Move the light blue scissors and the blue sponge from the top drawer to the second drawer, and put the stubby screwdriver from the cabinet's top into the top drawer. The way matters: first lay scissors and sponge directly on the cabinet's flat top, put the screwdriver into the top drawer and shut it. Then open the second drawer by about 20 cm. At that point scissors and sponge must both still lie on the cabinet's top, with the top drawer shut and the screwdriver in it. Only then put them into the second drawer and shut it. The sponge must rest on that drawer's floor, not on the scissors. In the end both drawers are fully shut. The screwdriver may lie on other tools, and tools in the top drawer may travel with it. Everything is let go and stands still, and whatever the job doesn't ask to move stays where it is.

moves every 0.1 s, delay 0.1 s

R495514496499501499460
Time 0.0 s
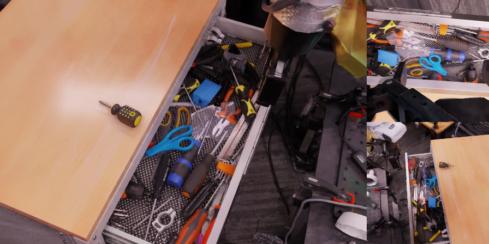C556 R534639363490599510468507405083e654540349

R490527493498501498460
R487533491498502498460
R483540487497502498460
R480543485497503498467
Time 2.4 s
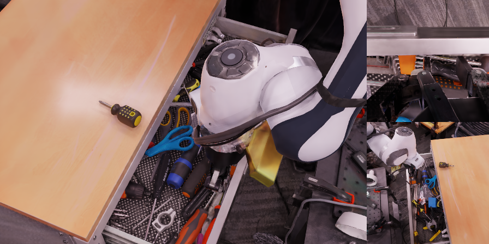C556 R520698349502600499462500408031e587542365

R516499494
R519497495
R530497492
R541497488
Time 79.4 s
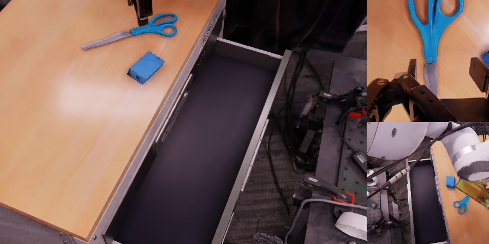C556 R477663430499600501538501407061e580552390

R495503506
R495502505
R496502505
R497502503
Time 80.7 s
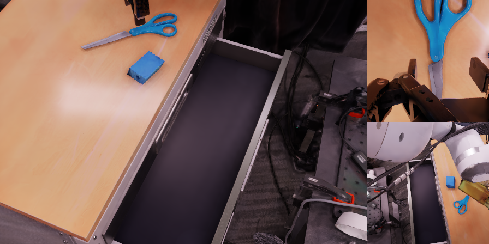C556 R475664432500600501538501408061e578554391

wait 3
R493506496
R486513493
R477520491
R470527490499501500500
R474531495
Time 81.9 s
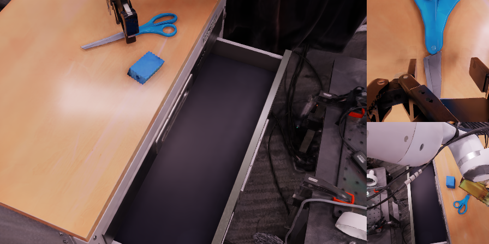C556 R469674427501600498539497408061e572561393

R491510505503502502500
R491507505503502502500
R491506505503502502500
R492506505503501502460
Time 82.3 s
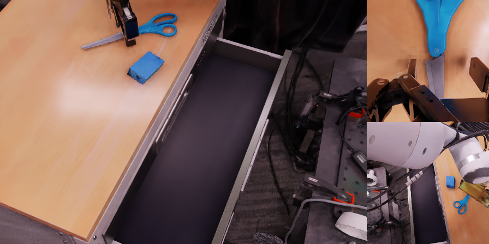C556 R469676428501600498538497408061e571562394

R492506505503501502460
R492506505503501502460
R494505504503501501460
R496504503502501500460
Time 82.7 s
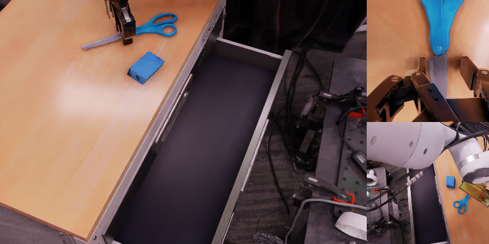C556 R468676428500600499538499407036e571562394

R497502502501500500468
R499503500500500500477
R500503500500500500479
R501503500500500500479
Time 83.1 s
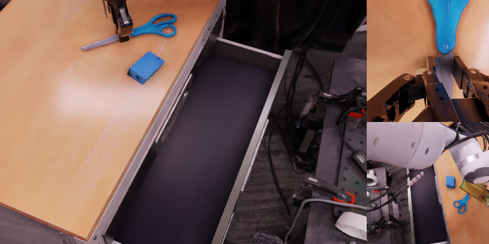C556 R467676429500600500537500407021e570562394

R501503500500500500479
R501503500
R501503500
R501503500
R501503500
R501492500
R501481500
R501461500
R501441500
R504445498
R507455495
R509471493
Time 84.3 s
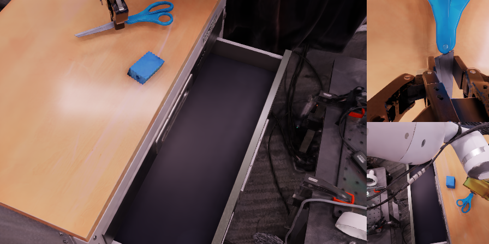C556 R465666431498600503537503407021e572561393

R509483492497499498490
R509487492497499498490
R508487492497499498490
R506487493497500499490
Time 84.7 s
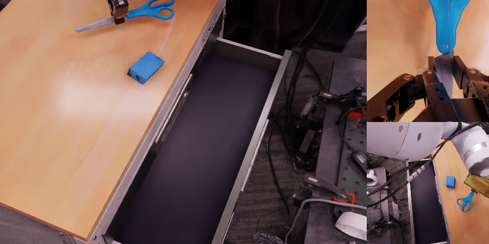C556 R466665430499600502537502407021e573559392

R505488495
R503492497
R503497499
R502501500
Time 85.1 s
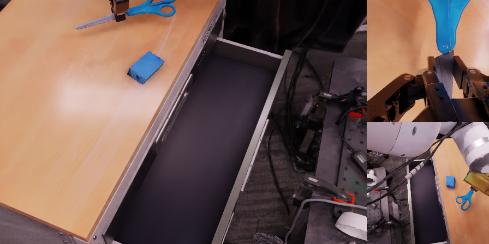C556 R467661429500600500537500407021e574558391

R502504500
R501504500
R500503499
hold
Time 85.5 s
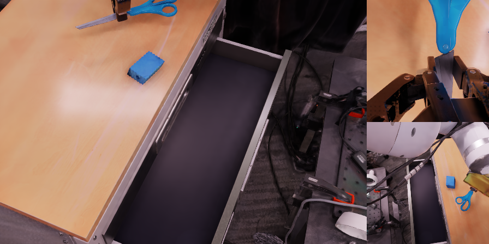C556 R468661429500600500537499407021e574558392

R498500500
R498500501
R498500501
R498500501
R498500501
R511500493501495501490
R524500485501491500490
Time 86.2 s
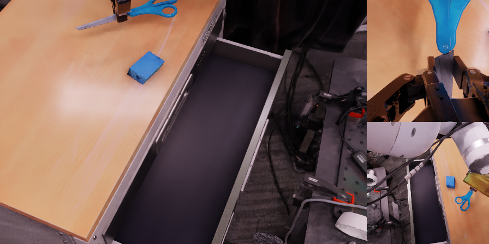C556 R467662428500600500538500407021e575557391

R530500482500490500490
R538497478500488500490
R543496476501487500490
R548496474501485500490
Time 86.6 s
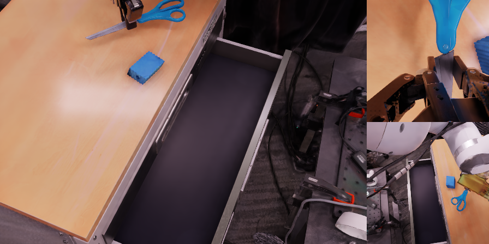C556 R474663424500600499547499412021e579553389

R550496472501485500490
R551496472501484500490
R551495472501484500490
R551495473501484501490
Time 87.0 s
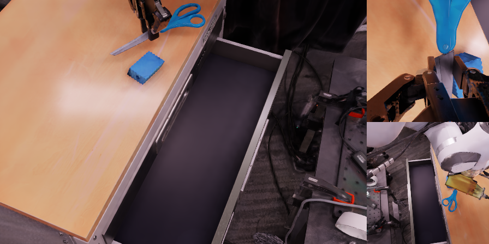C556 R487663414501600499562499421021e588545383

R551495473501484501490
R550495474501484501490
R550496474501484501490
R549496474501484501490
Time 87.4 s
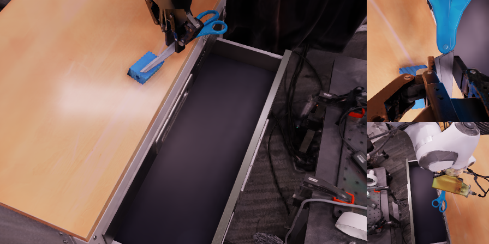C556 R500663406501600498573498432021e598539375

R548497474501485501490
R544504475501485501490
R541512476501486502490
R537518477501487502490
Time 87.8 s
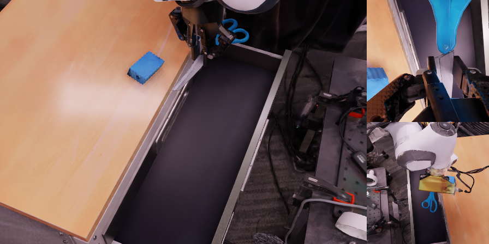C556 R511664399502600498582498442021e605536369

R528528481501490502490
R519535485501492501490
R511540488501494501490
R504544491501496501490
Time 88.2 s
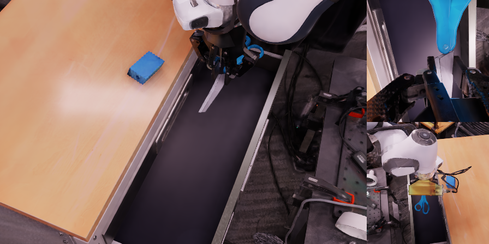C556 R521674393501600499587499450021e607535366

R498549494501497500490
R494552495
R491554496
R490555497
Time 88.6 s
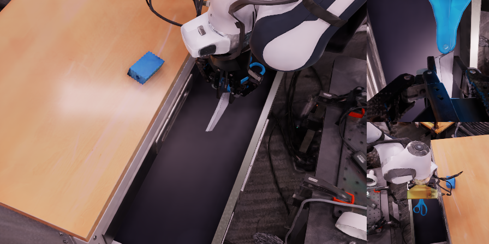C556 R523686391500600500588500453021e601537371

R490555498
R488555498
R487556498
R486556498
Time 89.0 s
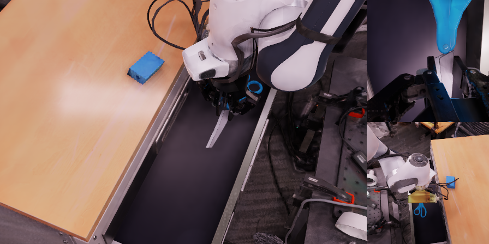C556 R524702390500600499588499453021e588545380

R487557498
R487558499
R488552500
R488545501
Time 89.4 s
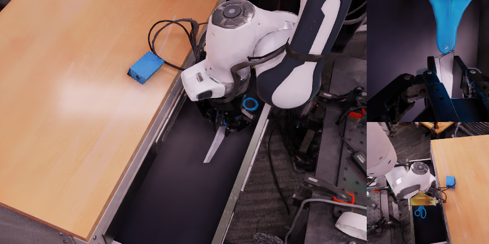C556 R523716389501600498588499453021e576553385

R489538502
R490529503
R490523504
R491517504
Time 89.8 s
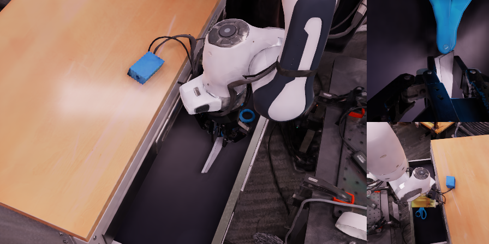C556 R522724389501600498588498452021e569560386

R492514504
R493511503502499501519
R493508503502499501519
R494507502502499500519
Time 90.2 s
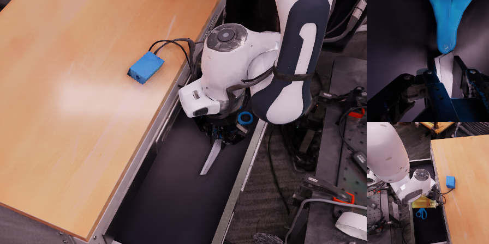C556 R522726389500600498588499453028e567562386

R494506502502500500512
R494506502
R495506502
R497505501
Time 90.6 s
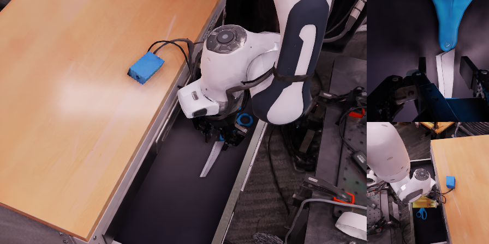C556 R521727389500600499588500453040e567562386

R498503501
hold
hold
hold
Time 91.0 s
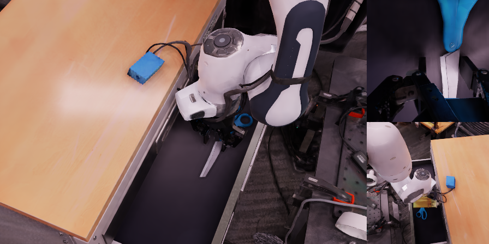C556 R520728389500600500588500453040e566563385

hold
R501488500
R501478500
R501464500
R503451500
R503455501
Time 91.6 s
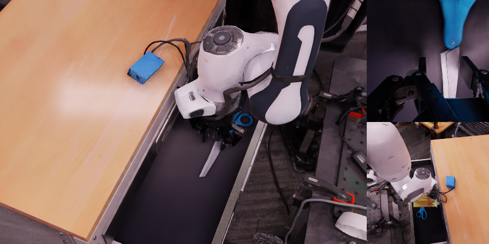C556 R519724389500600500588500452040e568561385

R504464503
R505476503
R505485501
R505490500
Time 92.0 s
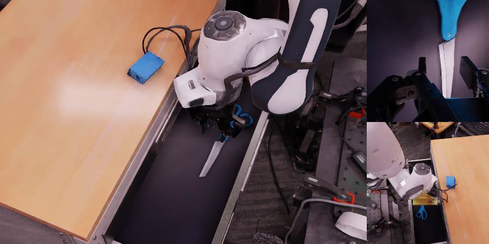C556 R519717390499600500588501452040e574555385

R505493500
R504495500
R503497500
R502499499
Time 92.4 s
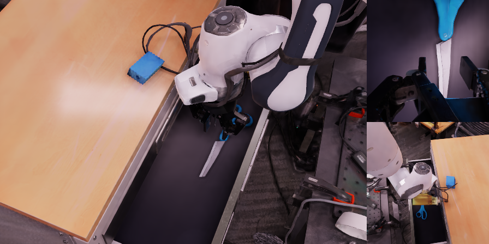C556 R520715390500600500588500453040e575554385

R502501498
R501502498
R500502499
hold
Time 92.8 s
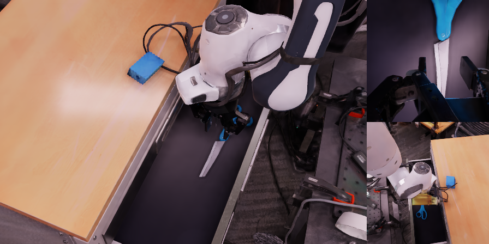C556 R520715390500600500588500453040e576553385

hold
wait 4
R497486500500507500540
R496470501500514500540
R494455501500521500539
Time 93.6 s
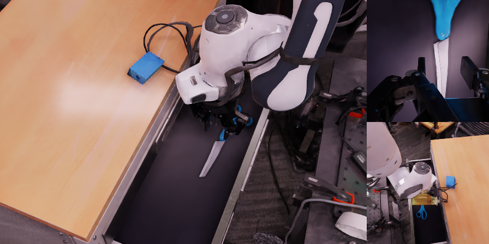C556 R520714389501600499586499449050e578552384

R494443503501524500530
R497438504502526500522
R500437504502527500513
R502438503502527500505
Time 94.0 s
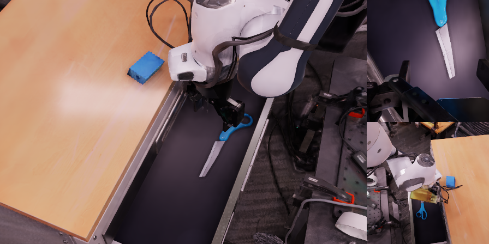C556 R516701390501600498573498432078e585546380

R503439503502527500500
R502441503502527500500
R501442504502528500500
R497447505501528501500
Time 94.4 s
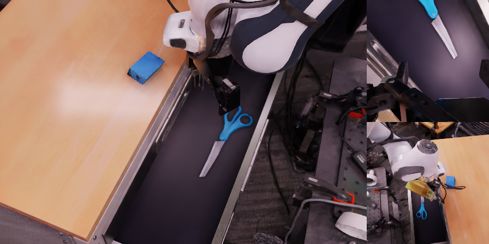C556 R515682390501600499549499413080e598538372

R493452505501528501500
R487459507501528500500
R483465507501528500500
R478471508501528500500
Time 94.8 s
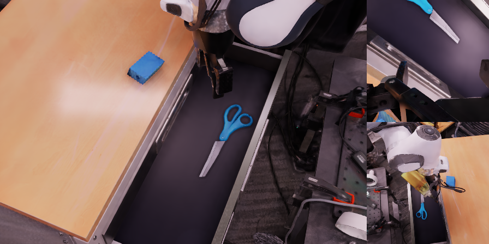C556 R513669391500600500524500403080e605536367

R475476509500528500500
R472481511500528499500
R470485512500528499500
R467491514500528499500
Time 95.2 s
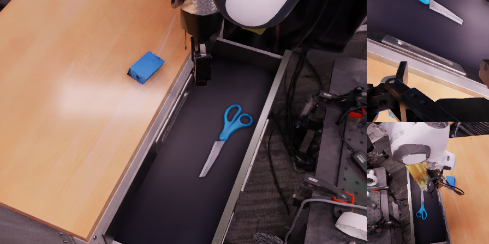C556 R507662392499600500497500400080e605536367

R465496516500528499500
R463499518501528499500
R463501520501528498500
R472502518502520498500
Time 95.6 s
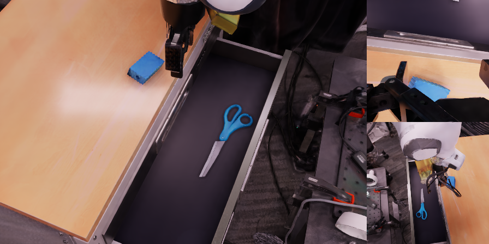C556 R498659394498600499470498405080e601537370

R474502518502518498500
R476502517502517498500
R477501517502517498500
R481502515503513498500
